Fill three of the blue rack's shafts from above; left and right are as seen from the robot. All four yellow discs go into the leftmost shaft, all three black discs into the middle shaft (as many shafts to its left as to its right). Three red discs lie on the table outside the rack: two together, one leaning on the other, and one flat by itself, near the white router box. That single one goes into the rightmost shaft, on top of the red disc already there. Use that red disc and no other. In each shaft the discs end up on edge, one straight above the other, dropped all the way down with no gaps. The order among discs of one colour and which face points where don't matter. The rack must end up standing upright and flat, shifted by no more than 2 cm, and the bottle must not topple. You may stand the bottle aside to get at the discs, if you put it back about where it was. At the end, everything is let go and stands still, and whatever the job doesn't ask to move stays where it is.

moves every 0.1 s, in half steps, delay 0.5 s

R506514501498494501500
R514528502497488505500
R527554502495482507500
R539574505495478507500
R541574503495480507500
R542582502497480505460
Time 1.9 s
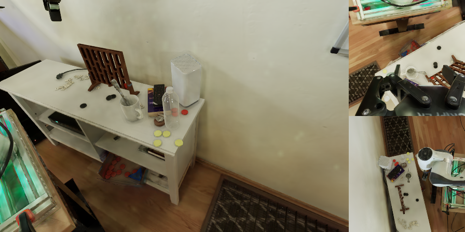C544 R423532371479597492444494583089e350440301

R545584502497478505460
R547586501498478504464
R537566501500482503474
R537568501500484503485
R538570503498482501495
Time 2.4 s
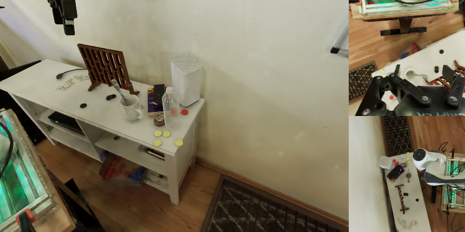C544 R426542372476596488437494577087e356438307

R542580502500480500500
R535564503500484500500
R535568503501484502500
R538572503501482502500
R544582504503480500500
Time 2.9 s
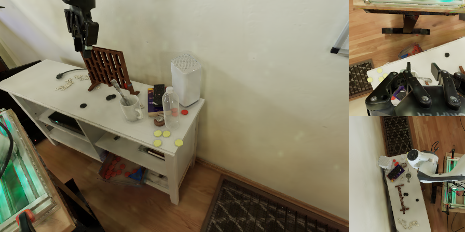C544 R432556372475596485429492570049e367437316

R537564501500484500500
R538568503501484502500
R541572503503482500500
R547582504506478501500
R539566505504484499500
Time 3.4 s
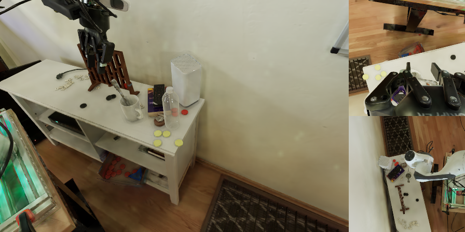C544 R437570372475595484423491563049e376438324

R539570505507484499500
R539576505510482500500
R541584506513480500500
R534566504511484501500
R534572504514484502500
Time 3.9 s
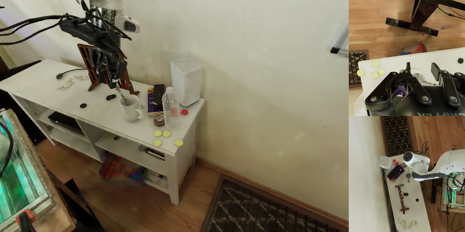C544 R442584372476596483417489554049e385441332

R537576504517480499500
R538586506520478500500
R531568506516482500500
R532572505520480500500
R536576507526478497500
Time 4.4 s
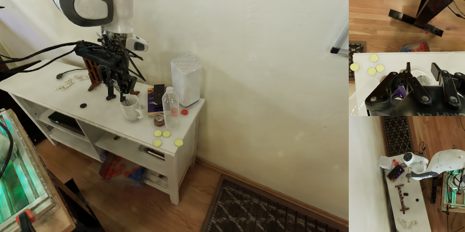C544 R446598371478596485411486544049e395446339

R535568506526480497500
R540570496530476496500
R545568492536474494500
R554560488542472492500
R561554480545474490500
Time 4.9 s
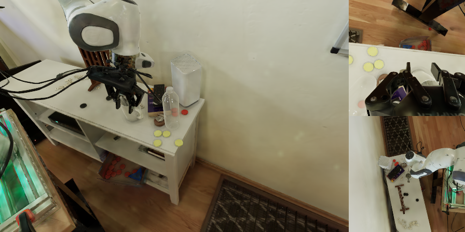C544 R450611371480598493407483531049e404452343

R568540477547476488500
R570528475550480486500
R573518476552482485500
R572512479550486483500
R558508490539490487500
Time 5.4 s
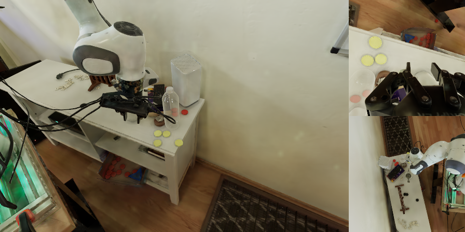C544 R456623368482598510403481512049e417459337

R553506493536494487500
R547506501534494488500
R544502504533494490500
R537502501527496492500
R531506504525496493500
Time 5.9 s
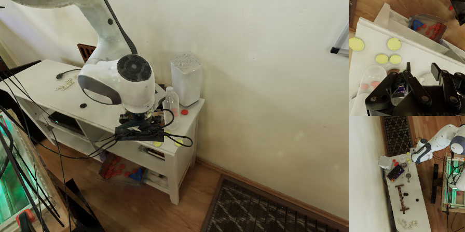C544 R466628361485592536401486495049e428467312

R525508506525496496500
R523508507525496496500
R522508505525496496500
R522510503523496494500
R522508503522496495500
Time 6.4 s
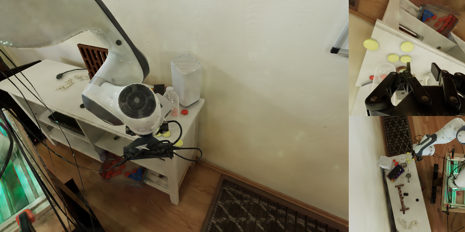C544 R472629358490585551401494490049e430475294

R519504505516496498500
R516500508512496499500
R513496507508496497500
R512494509506496498500
R509492505503496498500
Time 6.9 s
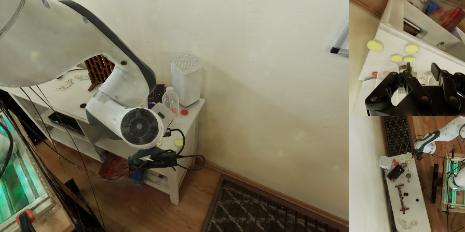C544 R474631357491579561401497488049e430482284

R508494504
R507496502
R503498500
hold
hold
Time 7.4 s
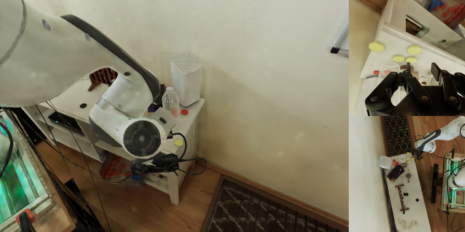C544 R476632357491576564401499488049e430486281

hold
R504516502
R507528502
R507530499
R506536498
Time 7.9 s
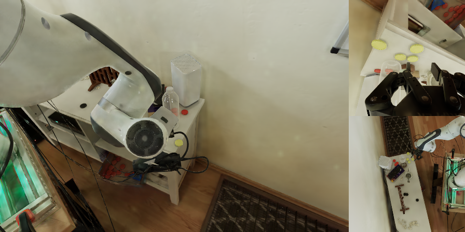C544 R477632358491576565401500487049e430486281

R506538495
R506538495
R506536495
R506532495
R503530495
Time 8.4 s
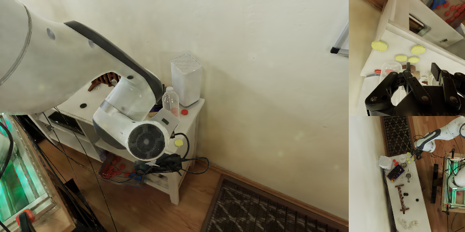C544 R477633358491575566401500487049e431489280

R502528493
R502528493
R501528492
R499524493
R499520493
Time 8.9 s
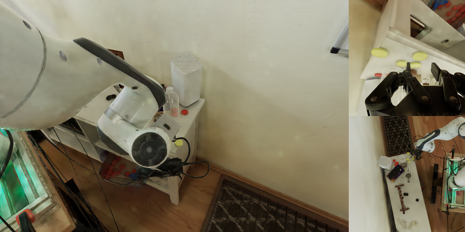C544 R478637358491574567401500487049e432493279

R501518494494500499500
R501516492494500499500
R501514492494500499500
R501512494494500499500
R502508496
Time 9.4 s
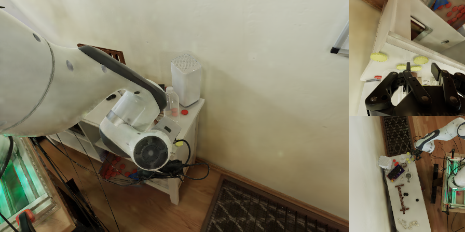C544 R478640359491573567401500487049e433495279

R502504499
hold
hold
R499500498498500501460
R499500498498500501460
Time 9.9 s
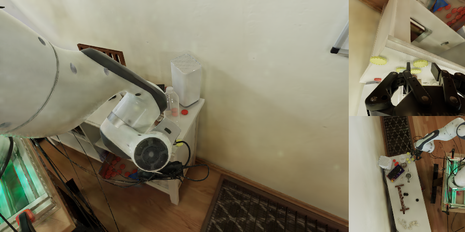C544 R478641358491574566401499487049e434496279

R498500497498500501460
R495498497498502501465
R495498497498502501470
R495498497498502501470
R495498497498502501470
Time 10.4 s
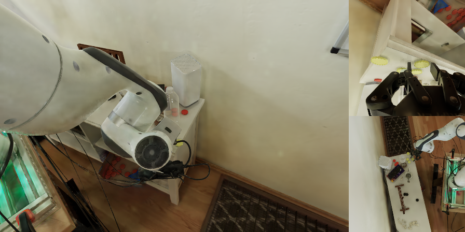C544 R479641358491575566401500486041e434496280

R495498497
R495498497
R495498497
R495498497
R495498497
R495498497
R495498497
R495498497
R495498497
R495498497
R495498497
R495498497
R495484497497496500490
R493470498494494499490
R485438504490484497490
R475410510485474497490
R459380525478464495490
R443360537474456493490
R428356547473450491490
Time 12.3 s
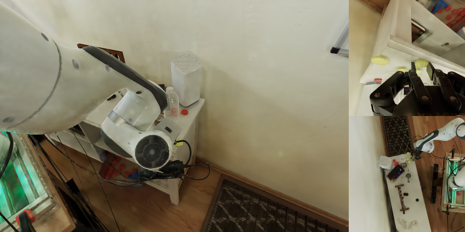C544 R479641358491575565401500486030e434494281

R416360548471448490490
R410372548470450488490
R408384545470450488490
R408394545472450487490
R411400545472450484490
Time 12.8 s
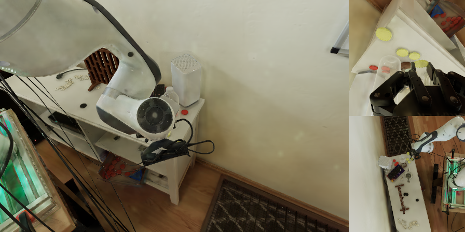C544 R477628362486581556405504470031e431480291

R413408545474452483490
R415412547472452481490
R419418549472452481490
R422422549473452478490
R428430547475456479490
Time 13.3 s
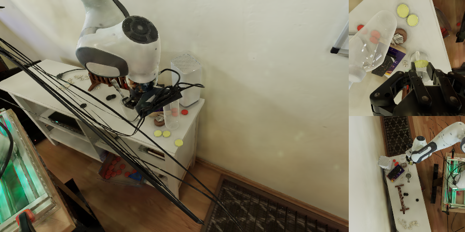C544 R466607376481590538419508441031e418458310

R434438542477460480490
R447454527479468483490
R453460527481468482490
R454462532481466482490
R458468528483472485490
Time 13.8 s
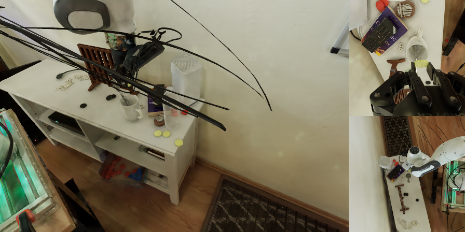C544 R453592392485596522442510419031e401446324

R454466536483470485490
R454464542484468482490
R462470535485472484490
R459468542485470481490
R459468548487468480490
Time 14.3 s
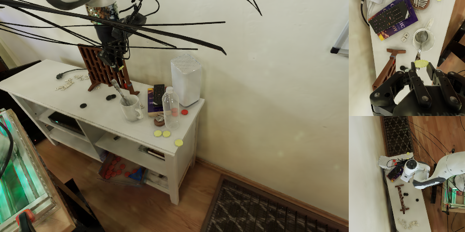C544 R444583403495599512464509407031e387441331

R465472540488474484490
R462472545489472483490
R462472548490468480490
R470476539489474483490
R463478544491470482490
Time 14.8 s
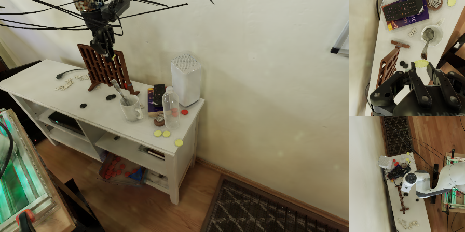C544 R436578414505600507485508401031e379440334

R460476549491468479490
R469482538494474482490
R461482544495470481490
R457484549497466480490
R468486540498474484490
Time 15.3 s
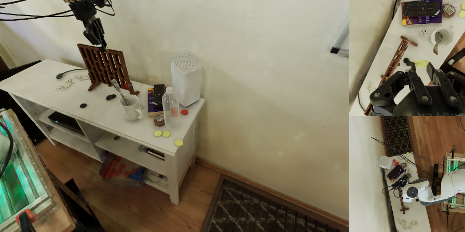C544 R427573425516599507506506400031e375439336

R458488546500470484490
R452488553503464485490
R443490560506458482490
R434492562508456484490
R431496562508454484490
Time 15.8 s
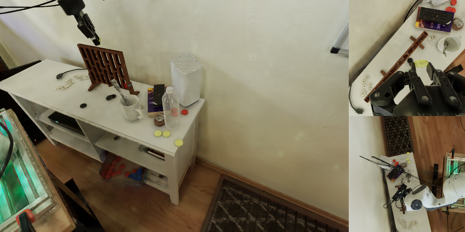C544 R419570434527596509528502404031e373439337

R433498560509452485490
R436500558513452487490
R439502556514452489490
R463502540511468494490
R467504536510470497490
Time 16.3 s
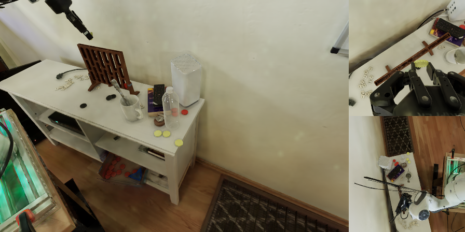C544 R408568443535592521553499415031e372440338

R470504536512468496490
R476504531510472497490
R480510529513470497490
R484512528514468499490
R489510524513474500490
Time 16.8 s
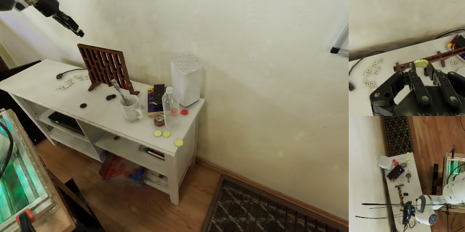C544 R395568452534586537576498435031e376441339

R496514521508484504490
R500514520505494503490
R502514519
R505516516
R510516515
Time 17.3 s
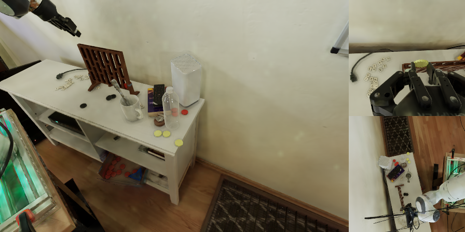C544 R389569455529582550588498452031e381442341

R512512516
R512506516
R514502517
R514498517
R515496516
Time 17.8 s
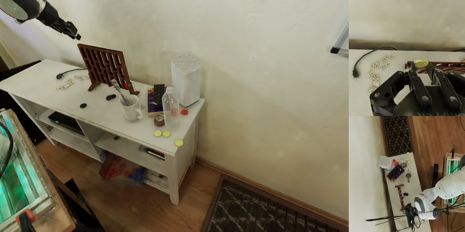C544 R387573455524582552591500458031e387444343

R515496516
R511498514
R506500508
R502500503
hold
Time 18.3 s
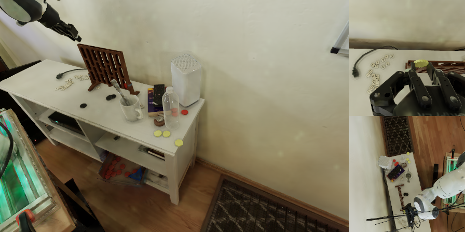C544 R387574456524582552591500458031e389445344

hold
hold
hold
R497504500
R493508501
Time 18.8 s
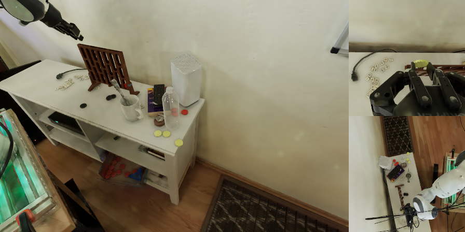C544 R389574458525581553590501456031e391446344

R493510501
R493514501
R496518501
R498514501
R498510501
R498506501
R497502502
R498502501
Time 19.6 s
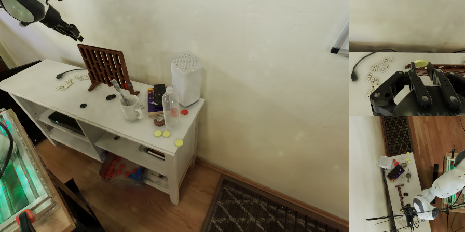C544 R388575458526580553590500456031e391446345

hold
R500506503
R500510503
R498514504
R498516501
